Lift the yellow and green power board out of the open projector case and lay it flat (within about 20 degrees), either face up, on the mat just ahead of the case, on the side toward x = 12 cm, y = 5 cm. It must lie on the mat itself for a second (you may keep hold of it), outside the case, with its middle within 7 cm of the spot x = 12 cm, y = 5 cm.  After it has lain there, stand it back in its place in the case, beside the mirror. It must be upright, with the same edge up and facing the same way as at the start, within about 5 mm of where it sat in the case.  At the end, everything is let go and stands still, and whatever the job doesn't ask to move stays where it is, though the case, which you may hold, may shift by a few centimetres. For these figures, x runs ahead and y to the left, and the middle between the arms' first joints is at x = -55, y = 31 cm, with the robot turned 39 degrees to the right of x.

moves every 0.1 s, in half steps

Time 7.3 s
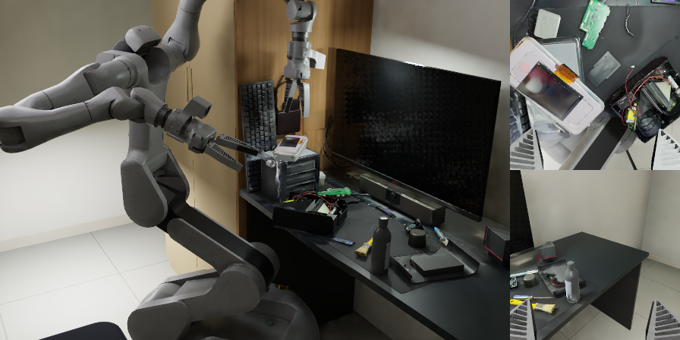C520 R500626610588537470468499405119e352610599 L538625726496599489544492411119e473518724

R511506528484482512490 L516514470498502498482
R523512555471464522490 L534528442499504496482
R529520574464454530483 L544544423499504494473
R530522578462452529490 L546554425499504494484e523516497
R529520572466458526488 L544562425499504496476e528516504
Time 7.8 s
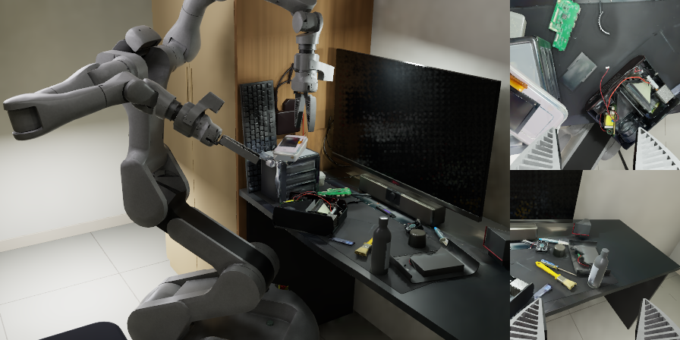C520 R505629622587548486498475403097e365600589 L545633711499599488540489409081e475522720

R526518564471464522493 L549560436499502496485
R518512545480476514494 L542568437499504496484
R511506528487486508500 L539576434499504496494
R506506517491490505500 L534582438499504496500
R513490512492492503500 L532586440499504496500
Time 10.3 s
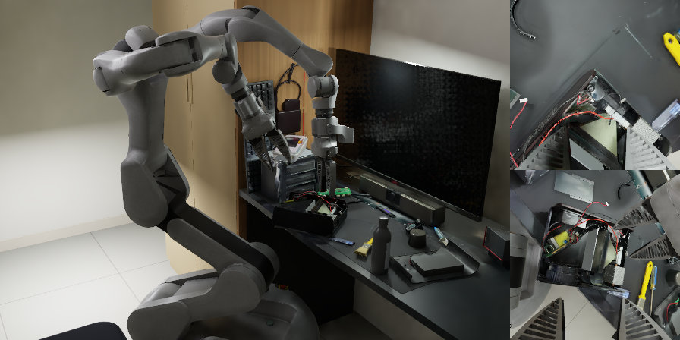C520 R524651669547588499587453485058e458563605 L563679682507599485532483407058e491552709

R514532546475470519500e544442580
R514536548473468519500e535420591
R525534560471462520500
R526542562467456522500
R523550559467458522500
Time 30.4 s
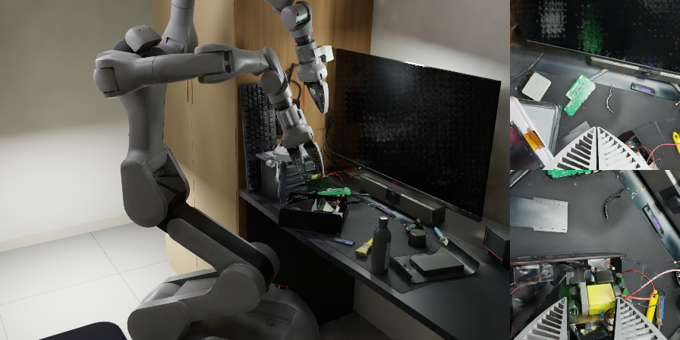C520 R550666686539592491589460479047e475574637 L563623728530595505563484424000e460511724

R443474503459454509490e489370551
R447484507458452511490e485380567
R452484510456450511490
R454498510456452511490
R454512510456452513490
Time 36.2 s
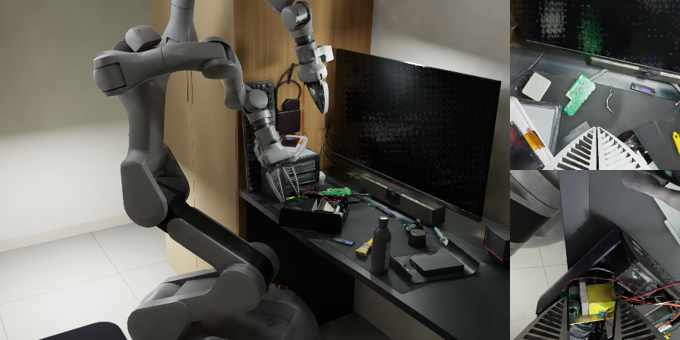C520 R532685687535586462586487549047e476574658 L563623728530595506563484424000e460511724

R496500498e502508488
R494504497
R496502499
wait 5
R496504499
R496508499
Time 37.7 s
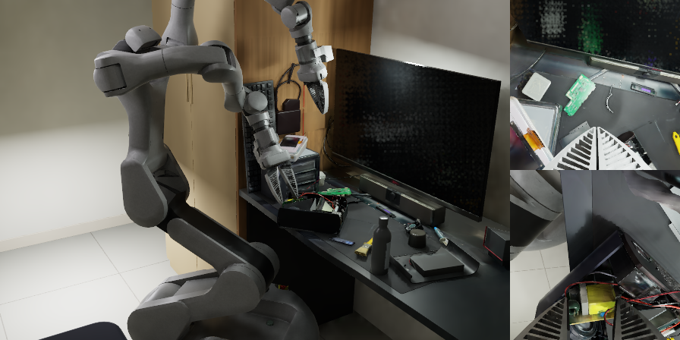C520 R531687687534586462587487548047e476577657 L563623728530595506563484424000e460511724

R504508499e501518496
R502508498e501518496
R500510498
R500508498
R500508498
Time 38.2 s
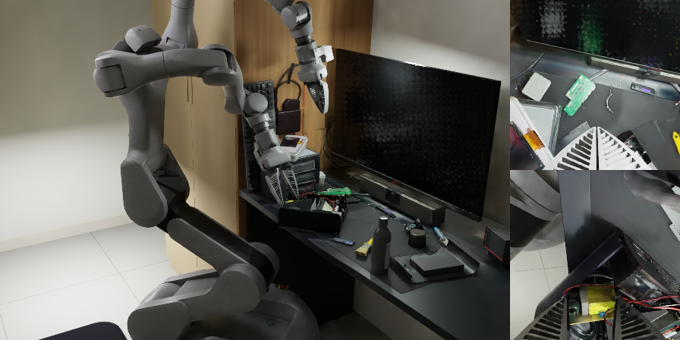C520 R532689687535586462587486548047e476579657 L563623728530595506563484424000e460511724

R500504498
R500504498
R500504498
R500504498
R500504498
R500502498
R500502498
R500504498
R500504498
R500504498
R500502498
R500502498
R500504498
R496502498498500502514
R492500497498500502514
R492502497498500500513
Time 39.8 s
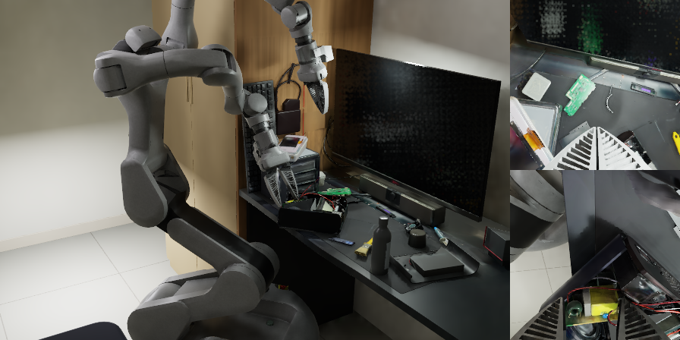C520 R531689687534586461587488548057e476579657 L563623728531595506563484424000e460511724

hold
R504486497
R504476497
R506456497
R506444497
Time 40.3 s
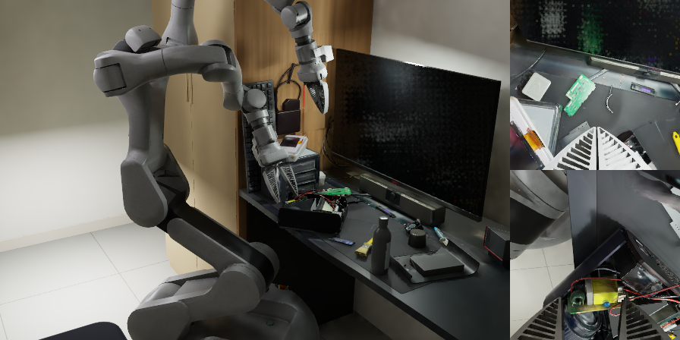C520 R530685687534586461587488548059e476577657 L563623728531595506563484424000e460511724

R508442499514496504500
R508448503529492510500
R511450495535492511500
R509452495535494511500
R509470493519496507500
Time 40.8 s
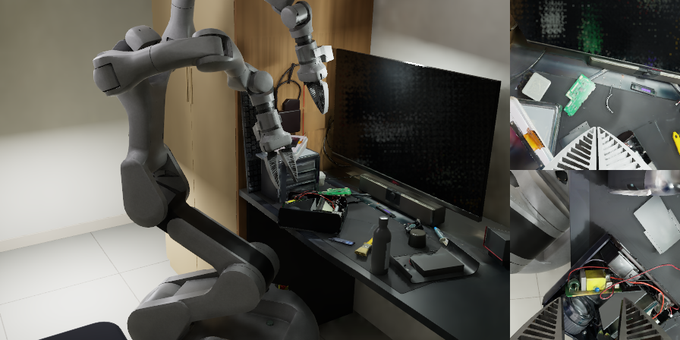C520 R530673688527595484585484550059e474567635 L563623728531595506563484424000e460511724

R509486493506500501500
R504496499
R504496499
R504496499
R504496499
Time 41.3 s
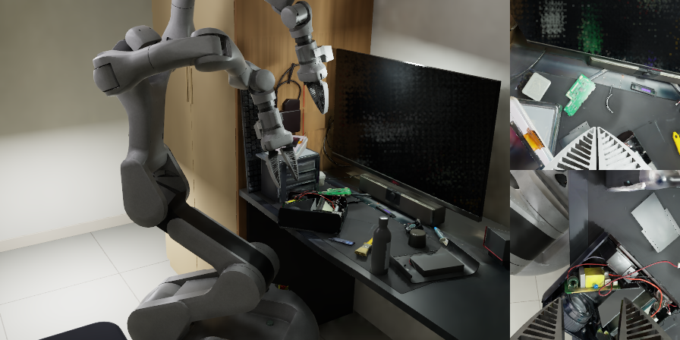C520 R530672688527595485585483550059e473566633 L563623728531595506563484424000e460511724

R504498499
R504498499
hold
hold
hold
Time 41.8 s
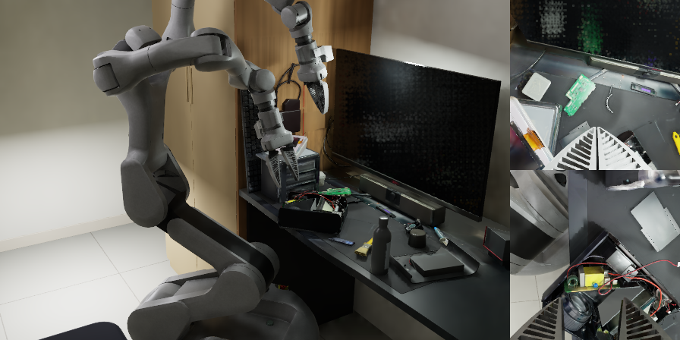C520 R530672688527595485585483549059e473566632 L563623728531595506563484424000e460511724

hold
hold
hold
hold
hold
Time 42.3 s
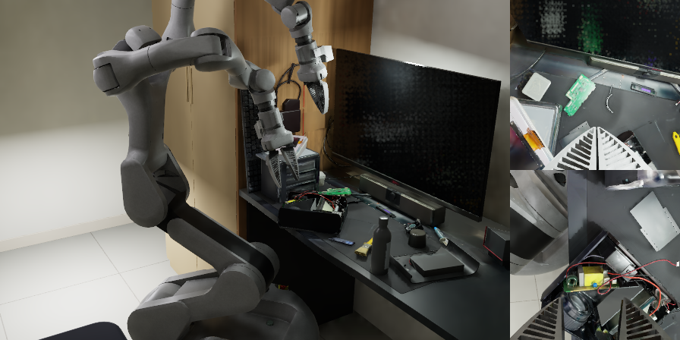C520 R531672688527595485585483550059e473566632 L563623728531595506563484424000e460511724

done
